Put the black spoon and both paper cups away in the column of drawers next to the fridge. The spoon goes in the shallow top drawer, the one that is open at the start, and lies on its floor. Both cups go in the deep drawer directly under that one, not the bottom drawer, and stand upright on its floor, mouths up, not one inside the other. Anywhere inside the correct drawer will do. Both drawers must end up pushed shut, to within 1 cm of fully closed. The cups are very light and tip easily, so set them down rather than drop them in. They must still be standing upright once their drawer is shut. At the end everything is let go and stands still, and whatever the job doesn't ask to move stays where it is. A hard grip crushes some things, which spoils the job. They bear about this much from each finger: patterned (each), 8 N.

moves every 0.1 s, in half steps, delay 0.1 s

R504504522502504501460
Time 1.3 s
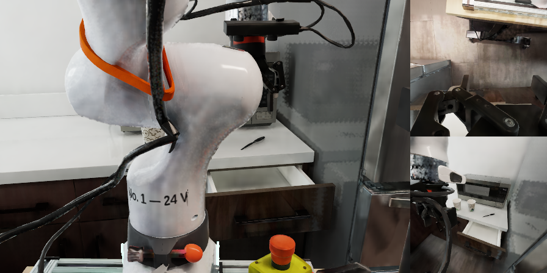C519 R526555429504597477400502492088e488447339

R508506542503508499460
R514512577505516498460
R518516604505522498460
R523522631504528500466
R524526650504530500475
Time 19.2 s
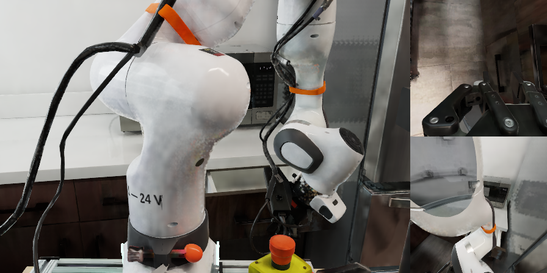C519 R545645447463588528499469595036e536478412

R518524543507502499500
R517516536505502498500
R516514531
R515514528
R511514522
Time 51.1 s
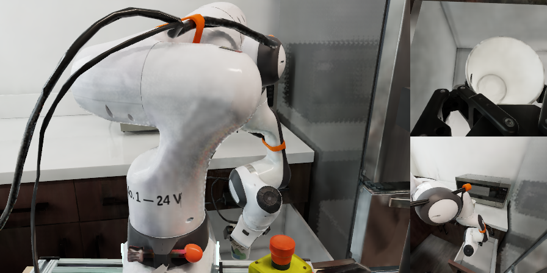C519 R533689503487579560598503518079e517529441

R506624480488498492500
R506612476488498492500
R506602471488498492500
R505586464488496492500
R504574457488496492500
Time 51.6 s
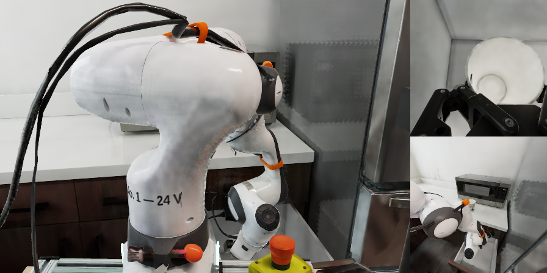C519 R533701503487579560599503517079e516542439

R503560459488496492500
R501550462490496493500
R501544467490496493500
R500540469490496493500
R500540469490496493500
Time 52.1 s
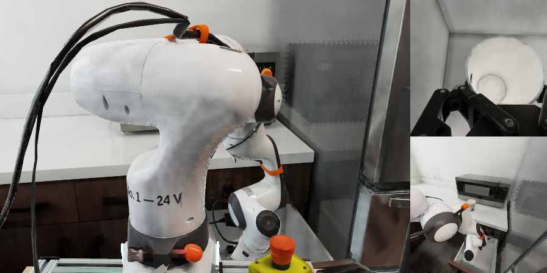C519 R534704502488579560599502517079e516547438

R499540468490496493500
R497536471492496494500
R497526480494498495500
R499514493
hold
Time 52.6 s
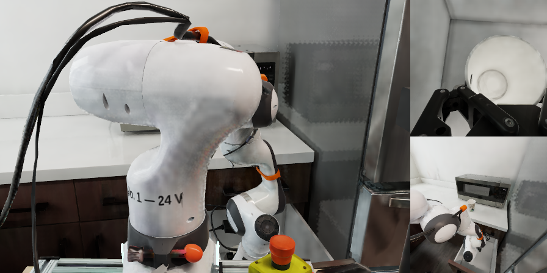C519 R533710497489582556598500519079e514549438

R504496505
R505494503
R503494499
R502496496
R499496497
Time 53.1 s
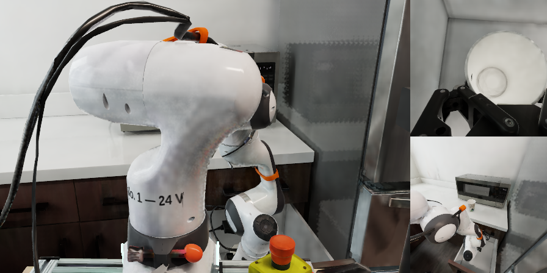C519 R534710498490582556598499519079e513550438

R499496497
R499496497
R499496497
R499496497
R499496497
R499496497
R499496497
R498496499
R497496501
R497494501
R496494503
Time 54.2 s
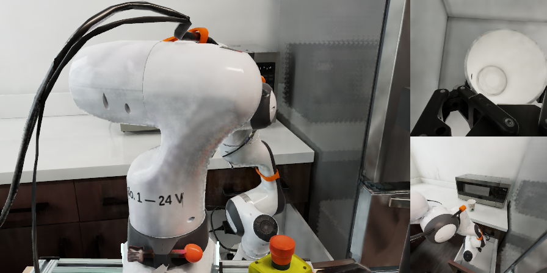C519 R534710498490582556598500518079e513550438

R496496503
R496498503
hold
hold
hold
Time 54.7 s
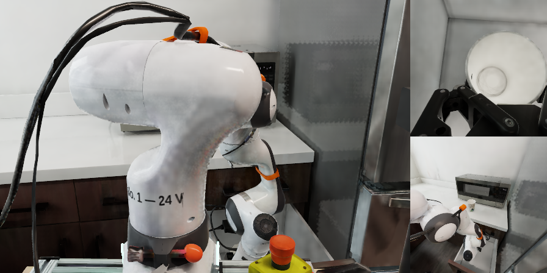C519 R534709498490582556598500519079e513549438

hold
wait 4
R500500500500500500509
R500500500500500500509
R500500500500500500507
hold
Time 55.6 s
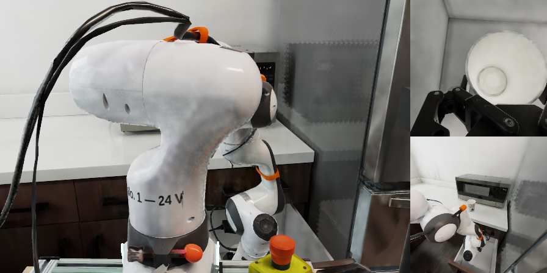C519 R534709498490582556598500518088e514549438

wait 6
R502488492
R505474482
R506456471
R509440462
R509428460
R509420460
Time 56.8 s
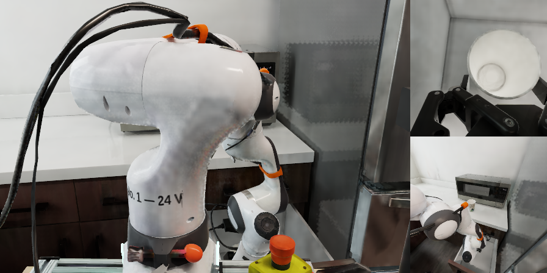C519 R534705495490582556598500519088e515544439

R507414470
R503410477
R499408484
R499408488
R499410488
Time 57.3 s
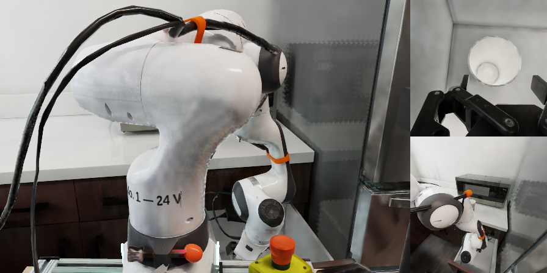C519 R536691491490582556598500519088e518527440

R500410491
R500392482500488500500
R502374474500476500500
R501348467497464501500
R502326465497460501500
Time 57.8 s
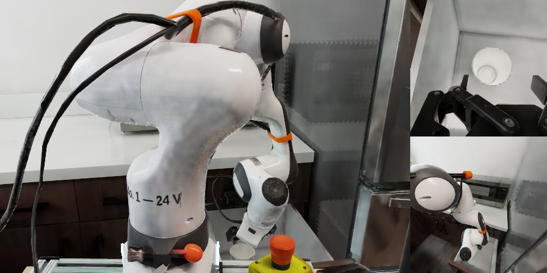C519 R535674488485583554596499528088e519509438

R494314468496462500500
R485308472496466500500
R473308477494472499500
R466310483492478498500
R461314489490482497500
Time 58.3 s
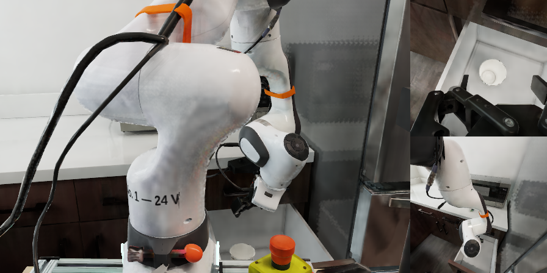C519 R533643484473583549587499549088e516483428

R455316495491486495500
R451318504491490495500
R450320510492492494500
R444328530496502495500
R439336549502510496500
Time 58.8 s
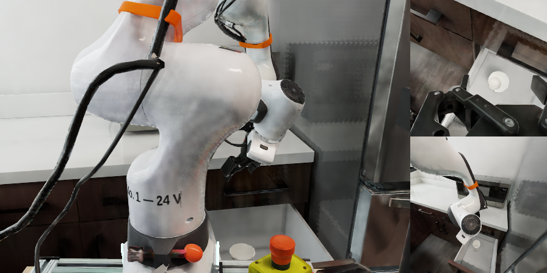C519 R523613485468584543582501557088e506461413

R428362578507524499500
R425384598511532501500
R428416609514540503500
R435440613513542505500
R451458608513538505500
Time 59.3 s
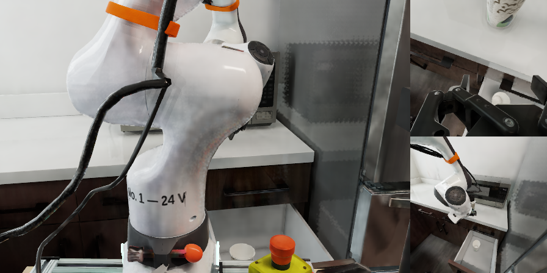C519 R508594497472580553589500546088e497452403

R467468602512532504500
R490480580507524499500
R506494562504516497500
R515500546502510496500
R516502540500508496500
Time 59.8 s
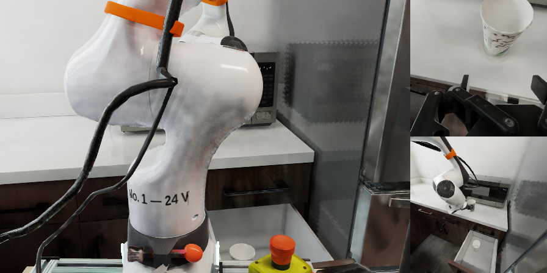C519 R500589507478576561594502533088e493452404

R516502535500506496500
R516500535500506496500
R512498533
R507498526
R504498518
